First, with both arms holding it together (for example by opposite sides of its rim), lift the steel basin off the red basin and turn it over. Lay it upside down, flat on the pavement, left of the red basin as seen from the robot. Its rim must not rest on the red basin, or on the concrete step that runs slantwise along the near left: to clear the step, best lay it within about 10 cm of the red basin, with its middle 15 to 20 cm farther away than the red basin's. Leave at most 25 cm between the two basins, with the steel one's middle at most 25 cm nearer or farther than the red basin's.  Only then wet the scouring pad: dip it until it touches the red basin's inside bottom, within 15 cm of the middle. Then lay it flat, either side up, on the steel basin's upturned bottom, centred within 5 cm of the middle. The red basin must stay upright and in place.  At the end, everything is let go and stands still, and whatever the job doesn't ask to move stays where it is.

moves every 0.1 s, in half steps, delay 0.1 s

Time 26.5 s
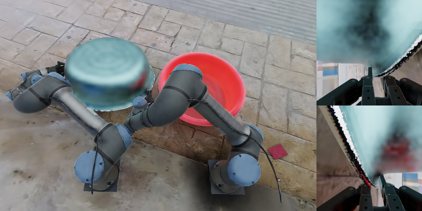C561 R484767427488538592504408538018 L334767482567537564479592468019

R500520497495500496500 L497522497
R501520496 L498522496497500503500
R500518497494500498500 L500520497497500503500
R500516497 L500516497
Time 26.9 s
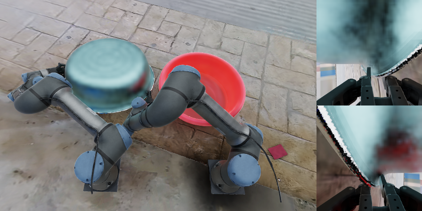C561 R484770427489540591502409540019 L333770481566540563476591467021

R501514498496500499508 L501516498500500503505
R501514498498500499507 L503516497499502502505
R500514500498500499507 L501516498500502503505
R502512501 L501514498499500502500
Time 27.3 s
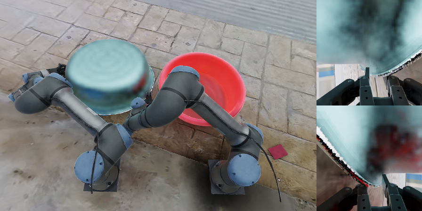C561 R484772426489542590501409542027 L333772481566542563475591467026

R500510500498500499500 L501512498
R501510498 L503512497499500502500
R500508500498500499500 L501510498
R500508500 L501510498
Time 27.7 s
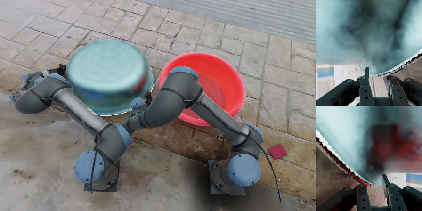C561 R484774426489543590500410543027 L333774480565543562473590466027

R499508502498500499500 L500510500499500502500
R500508500 L500510500
R500508500 L501510498
R502508501497500500500 L503510500
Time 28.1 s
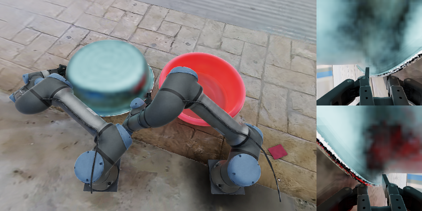C561 R484775426489544589499410544027 L332775480565544562472590466027

R502508501 L503510500499500502500
R500508500 L503510500
R500508500 L503510500
R500508500 L503508500500500503500
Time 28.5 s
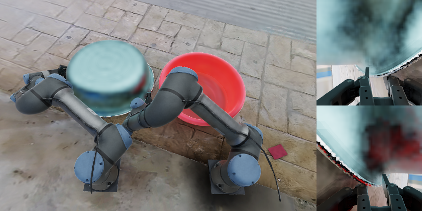C561 R484776426489545589499411545027 L332776480565545562472589465027

R500508500498500499500 L503510500
R500506500 L501508498
hold
hold
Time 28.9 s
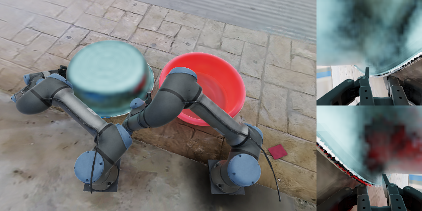C561 R484777426489546588498411546027 L332777480564545562470589465027

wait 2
R506502500 L496502502
R511502499 L490502505
R521502494 L482502509
R524498494 L478504507
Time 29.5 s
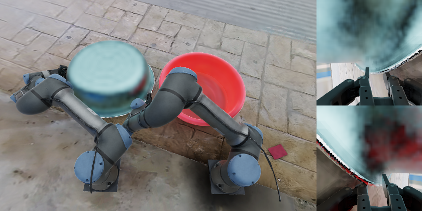C561 R485777425489546588498411546027 L331777481564546562470589465027

R526498494 L475504508
R526498494 L474506506
R526498494 L476508506
R524498494 L476508506
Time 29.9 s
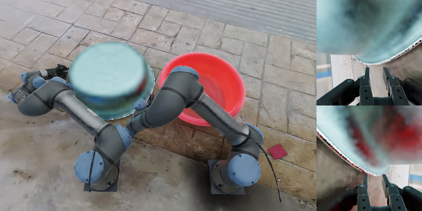C561 R490777424489546588498411546027 L327776483564545562470589466027

R505484494492494491500 L487494497
R488468492483486483500 L493478489
R472450489475480476500 L500462482
R472448489475478476500 L496452483
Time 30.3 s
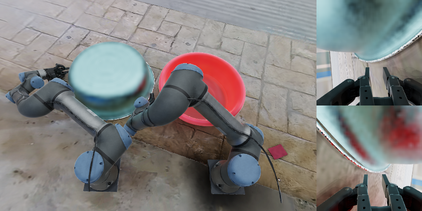C561 R490773422488552584490415551027 L325774482564545562471589465027

R471442488475476476500 L497450482
R473442488474474478500 L497450482
R475436486472472481500 L497448482
R476434485472472484500 L498448480
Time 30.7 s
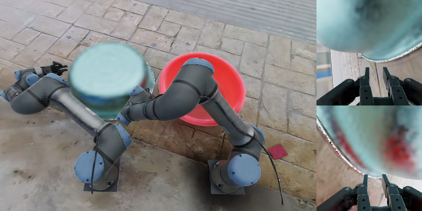C561 R484763419484568572469428561027 L325765479564545562471589465027

R480428483473470488500 L500444479
R484426481477468491500 L500442479
R491422479479464497500 L498440477
R494420479480462502500 L499440476
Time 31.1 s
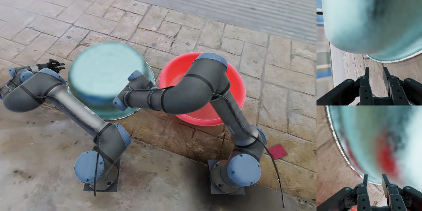C561 R480750415477580555451441564027 L325755475564545562471589465027

R503422479488460508500 L499440476
R508424478492460512500 L501440477
R517428477501462517500 L500444479
R520432480506464521500 L500448479
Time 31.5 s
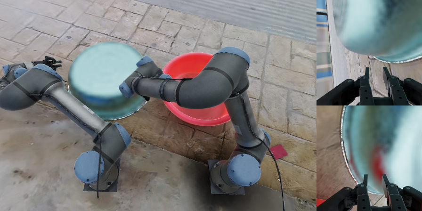C561 R481735411460582541438443554027 L325744471564545562471589465027

R523438483515466523512 L500452479500500500512
R524442484517466523513 L500454479500500500512
R527448484523470522524 L500456482500500500523
R530452483524472521512 L500458482500500500512
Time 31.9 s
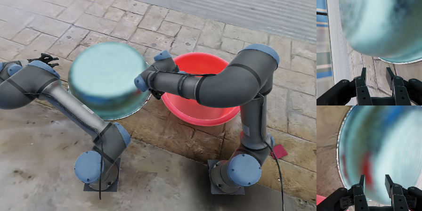C561 R484723407440571536437430534039 L325735468564545562471589465039

R531456485529476522522 L501460483500500500522
R530458486530476520514 L500462482500500500511
R532460488533480520520 L500464484500500500519
R532462488534480519510 L500464484500500500509
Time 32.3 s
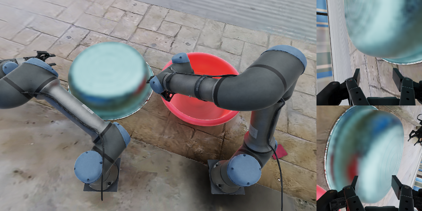C561 R490715404425555537444418510062 L326728465564545562471589465061

R533466489535482517516 L500464484500500500516
R533468489537484515508 L500466484500500500508
R533468489538486514512 L500468484500500500513
R533470489538486514506 L502468486500500500505
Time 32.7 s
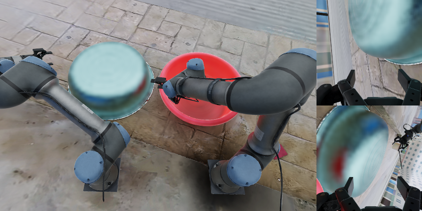C561 R495708402416538538454413484078 L326721462565545562471589465078

R533472489539488512509 L500468484500500500508
R535474490539490512500 L500470484
R535474490542492512500 L499470486499500502505
R533474492542492509500 L500470487
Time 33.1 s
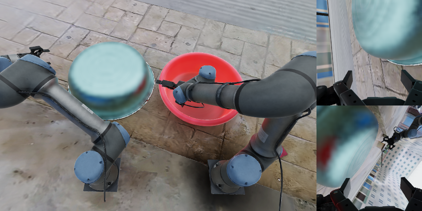C561 R501703400410520539463417459087 L326715459565545562471589465086

R521484494526494506500 L499480492
R510494498512498502500 L500494494
hold
R502504501
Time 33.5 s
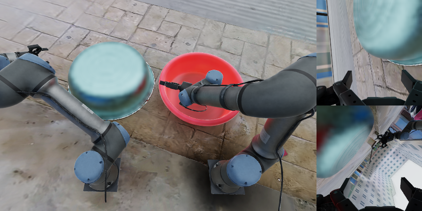C561 R505700398408511538468423446087 L327712458564546561471589465087

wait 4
R504500501
R513494503502498501500
R529488506507494504500
R548480509513492506500
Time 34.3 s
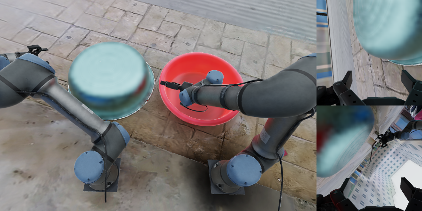C561 R506700399408510538468423445087 L327712458564546561471589465087

R564476508516490506500
R580472505522488505500
R594472501525486505500
R610476494529484503500
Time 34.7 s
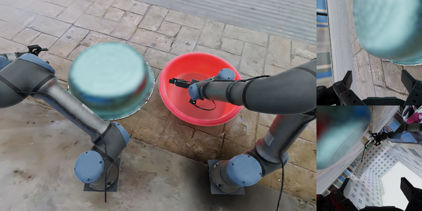C561 R518695400405503532475429434087 L326712458564546561471589465087

R624480484531484500500
R634486472535484499500
R640494462538484496500
R646506451536484491500
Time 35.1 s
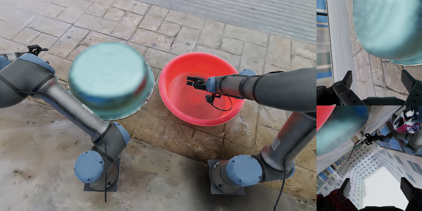C561 R541692396403497522483444419087 L326712458564546561471589465087

R650516441537484487500
R649524433534484484500
R644532426533484483500
R638540421528486482500
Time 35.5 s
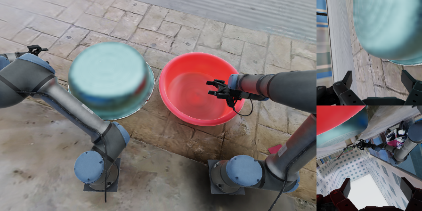C561 R568695385401501511489466407087 L326712458564546561471589465087

R628544420527486481500
R617542424522488480500
R601540431518490481500
R583534442513492485500
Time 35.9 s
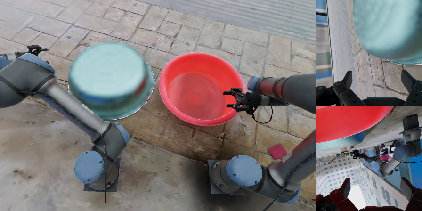C561 R591702371401512503495482402087 L327712458564546561471589465087

R562526455509494489500
R537516471505496494500
R516508487
R504502498
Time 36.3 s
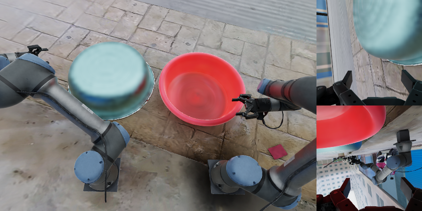C561 R601707363402518501497488401087 L327712458564546561471589465087

hold
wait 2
R510506498503500497500
R532522493506496492500
R564546486514490483500
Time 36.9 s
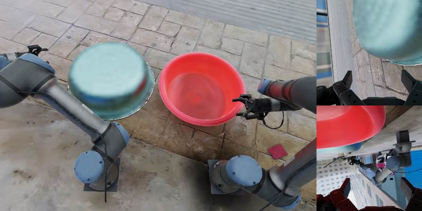C561 R603708363402519500497489401087 L327712458564546561471589465087

R598574478521486476500
R631598470524482468500
R663618457527480462500
R690634446525476455500
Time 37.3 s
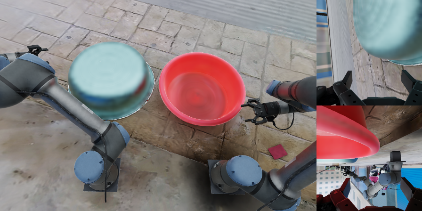C561 R622722358407535495506502400087 L327712458564546561471589465087

R712644433522476450500
R724646422516478448500
R728638411510480448500
R720626401505482451500
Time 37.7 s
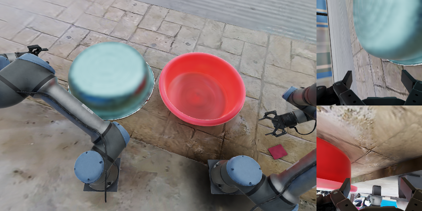C561 R661748346424564488523510403087 L327712458564546561471589465087

R702608401501484456500
R671586407498488462500
R630562424496492471500
R581536451497496482500
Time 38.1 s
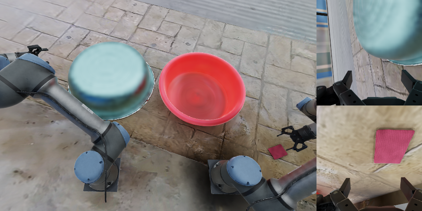C561 R697767329446582482534503406087 L327712458564546561471589465087

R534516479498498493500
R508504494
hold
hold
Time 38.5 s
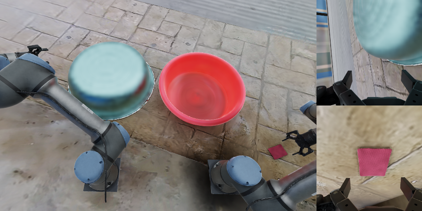C561 R704770324450585481536500407087 L327712458564546561471589465087

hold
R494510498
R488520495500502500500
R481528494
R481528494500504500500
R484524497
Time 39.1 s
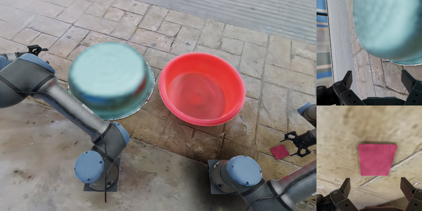C561 R702773323450585481535500406087 L327712458564546561471589465087

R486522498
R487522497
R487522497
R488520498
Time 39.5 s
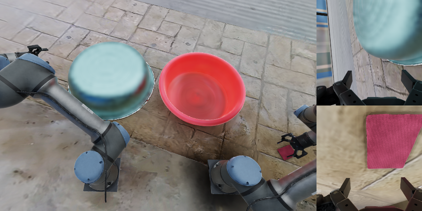C561 R700778322450585482534500406087 L327712458564546561471589465087

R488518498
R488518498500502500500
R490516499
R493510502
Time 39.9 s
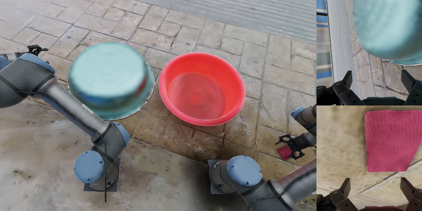C561 R698781322450585482534500406087 L327712458564546561471589465087

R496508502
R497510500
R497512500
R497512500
